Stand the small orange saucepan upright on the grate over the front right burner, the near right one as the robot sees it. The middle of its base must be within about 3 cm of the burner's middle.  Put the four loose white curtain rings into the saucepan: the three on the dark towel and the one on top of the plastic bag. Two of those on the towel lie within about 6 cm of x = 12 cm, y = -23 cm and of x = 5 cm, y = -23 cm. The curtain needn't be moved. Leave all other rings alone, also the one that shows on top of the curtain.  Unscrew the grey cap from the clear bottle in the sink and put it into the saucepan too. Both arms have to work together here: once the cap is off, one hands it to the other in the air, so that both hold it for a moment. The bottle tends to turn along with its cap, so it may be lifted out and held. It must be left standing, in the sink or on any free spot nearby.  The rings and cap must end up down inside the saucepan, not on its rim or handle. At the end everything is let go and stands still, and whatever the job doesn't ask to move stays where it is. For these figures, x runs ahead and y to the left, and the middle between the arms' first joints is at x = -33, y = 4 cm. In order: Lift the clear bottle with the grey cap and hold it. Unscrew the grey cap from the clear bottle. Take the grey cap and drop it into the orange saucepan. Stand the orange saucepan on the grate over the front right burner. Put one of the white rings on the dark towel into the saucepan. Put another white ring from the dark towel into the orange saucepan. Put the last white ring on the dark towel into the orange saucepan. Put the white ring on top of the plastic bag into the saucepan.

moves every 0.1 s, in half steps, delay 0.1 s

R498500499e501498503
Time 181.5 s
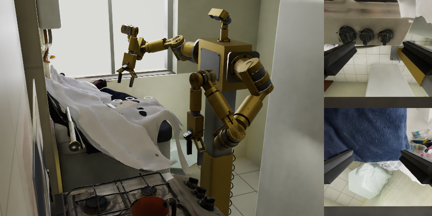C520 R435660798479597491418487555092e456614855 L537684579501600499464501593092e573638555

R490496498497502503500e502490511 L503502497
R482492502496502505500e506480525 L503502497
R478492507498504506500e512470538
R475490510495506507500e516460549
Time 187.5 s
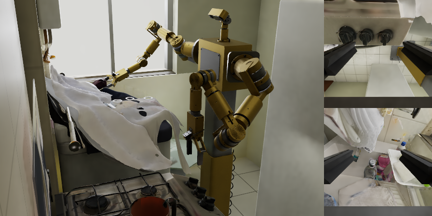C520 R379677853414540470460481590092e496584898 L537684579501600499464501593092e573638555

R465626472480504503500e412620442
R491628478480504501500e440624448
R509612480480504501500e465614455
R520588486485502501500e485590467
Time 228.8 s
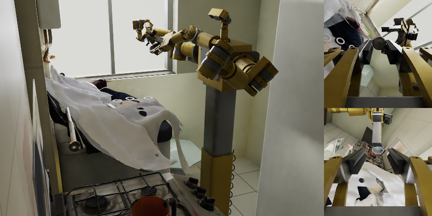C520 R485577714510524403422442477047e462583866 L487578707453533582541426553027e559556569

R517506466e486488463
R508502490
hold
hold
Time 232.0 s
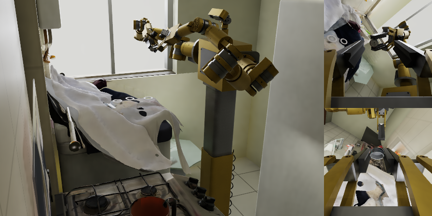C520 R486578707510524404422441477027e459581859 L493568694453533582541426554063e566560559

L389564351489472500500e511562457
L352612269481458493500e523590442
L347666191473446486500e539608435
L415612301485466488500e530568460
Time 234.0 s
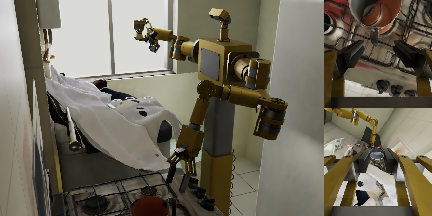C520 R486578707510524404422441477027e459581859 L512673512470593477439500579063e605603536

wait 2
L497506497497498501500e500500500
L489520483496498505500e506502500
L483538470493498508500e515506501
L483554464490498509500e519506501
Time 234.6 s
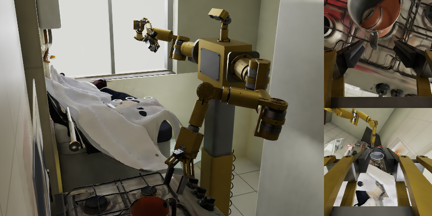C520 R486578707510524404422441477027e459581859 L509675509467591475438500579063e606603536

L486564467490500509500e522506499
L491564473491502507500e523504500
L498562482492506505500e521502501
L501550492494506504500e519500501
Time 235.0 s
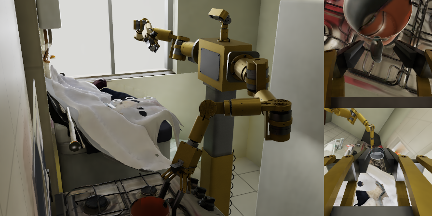C520 R486578707510524404422441477027e459581859 L505686503459586469439500579063e610604536

L505534498e513500500
L504514499e506500500
hold
hold
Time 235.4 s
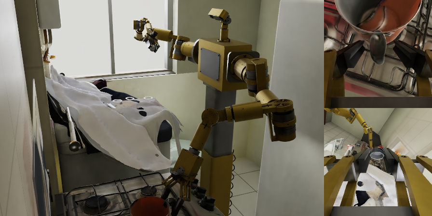C520 R486578707510524404422441477027e459581859 L505692503458585468441501580063e612604536

hold
hold
L500500500499500502460
L500500500499500502460
L502502501500500500460
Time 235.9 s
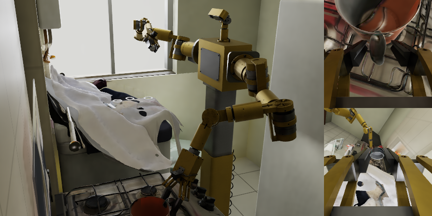C520 R486578707510524404422441477027e459581859 L505692503457584468440500580043e612604536

L500500500500500500468
L498500499500500500475
L497500501500502500475
L500500500500500500475
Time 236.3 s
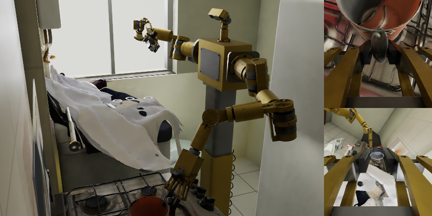C520 R486578707510524404422441477027e459581859 L505692502457584468441501580026e613604536

L501470503
L500444506502502501490
L492422527501510503490
L492414546499516502490
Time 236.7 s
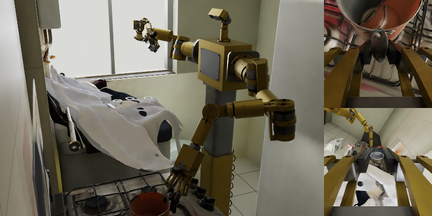C520 R486578707510524404422441477027e459581859 L506685504458585469442501582026e613604536

L487418570501524503490
L486424584501530504490
L488428590501530504490
L490430592501530503490
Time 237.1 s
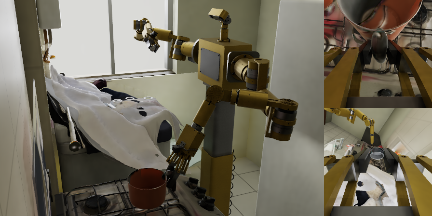C520 R486578707510524404422441477027e459581859 L505670519453585478458501591026e615604536

L488430591501532503490
L485430593499532502490
L487428593499530502490
L485428594501532503490
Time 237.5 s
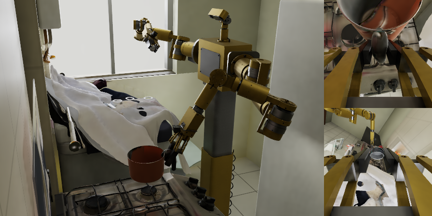C520 R486578707510524404422441477027e459581859 L504657537449585488479501598026e612603536

L485428594501532504490
L487428593501532504490
L489428594499532502490
L487426593501532503490
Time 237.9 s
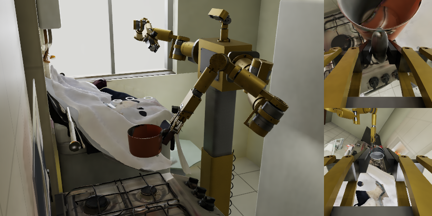C520 R486578707510524404422441477027e459581859 L503644557448585501502501600026e603601536

L486426597501534503490
L489428594499532502490e427474514
L488428596499532502490e425470517
L490432598501532503490
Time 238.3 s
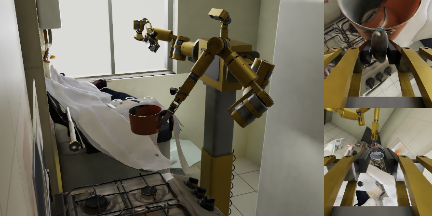C520 R486578707510524404422441477027e459581859 L501630576449585513525500597025e591595538

L491440582501528503490
L492450567499524502490
L494472538499512502490
L497488514
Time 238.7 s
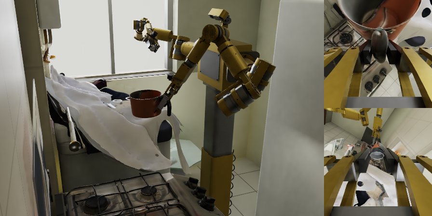C520 R486578707510524404422441477027e459581859 L500620591452585522542500591025e580589541

hold
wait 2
L496498518500504500490e492494505
L480494561501514498490e469478516
L464488621503526499490e441458534
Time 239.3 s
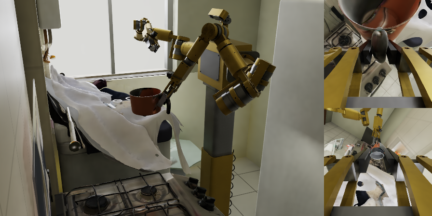C520 R486578707510524404422441477027e459581859 L499619595452584524545500589025e577587543

L459486675501536498490e420440556
L465492711499542497490e408422577
L479500733497542497490e406412600
L494514736495540496490e412410619
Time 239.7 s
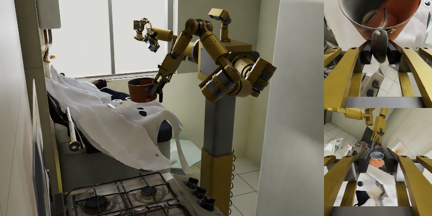C520 R486578707510524404422441477027e459581859 L491617632461585536566498575025e562574556

L510528729491538495490e423412634
L520540706491532497490e440418640
L523546677490526498490e457430634
L521548640489520500490e473446620
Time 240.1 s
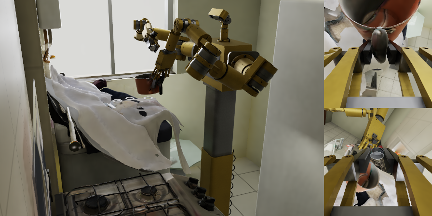C520 R486578707510524404422441477027e459581859 L493623677474587541582498557025e548558580

L516542602491514501490e484462596
L513528558494508500490e493478559
L505510521e497490525
L501502504
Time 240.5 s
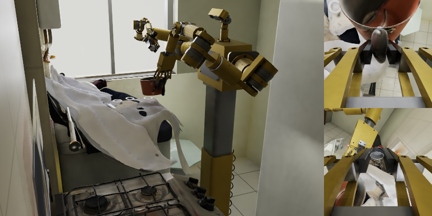C520 R486578707510524404422441477027e459581859 L496630695477589539587501550025e545551597

hold
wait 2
R501508498506500496490e499494496
R499528491516502487490e497484480
R500552483525504477490e493472461
